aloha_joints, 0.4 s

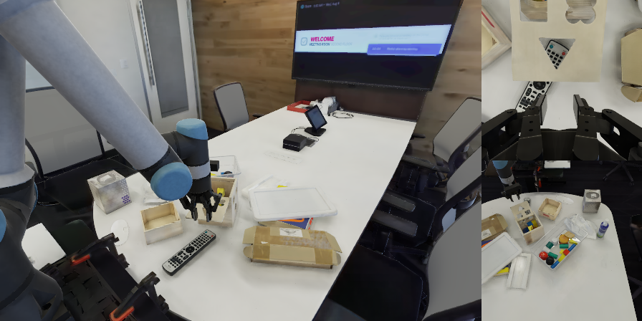R joints -202 -71 134 -154 -90 -52, 437 -33 167, 1 0 -100, 49 -87 0, 34. Camera 65 -487 651, 70 55 -46, 62 -79 -1
[-3.532, -1.235, 2.340, -2.681, -1.567, -0.901, 0.40]

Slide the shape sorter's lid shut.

[-3.494, -1.134, 2.301, -2.738, -1.568, -0.864, 0.40]
